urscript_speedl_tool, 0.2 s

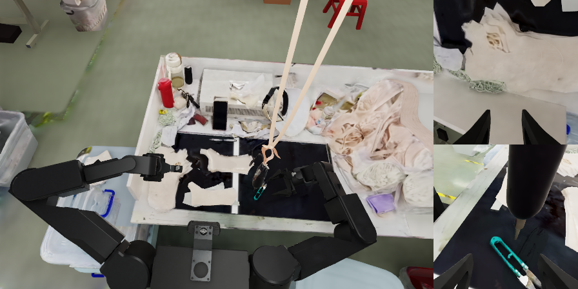R 260 1008 452, -90 41 -16, -21 -8 97, 63. L -207 900 479, 3 90 43, -6 43 -90, 29. Camera 1082, 2 83 55, 100 -2 0

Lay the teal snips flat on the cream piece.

speedl(in_tool([-0.065, 0.059, 0.018, 0.96, -0.30, -0.38]), a=5) # right
rq_move(103) # right
speedl(in_tool([0.000, 0.000, 0.000, 0.00, 0.00, 0.00]), a=5) # left
rq_move(179) # left
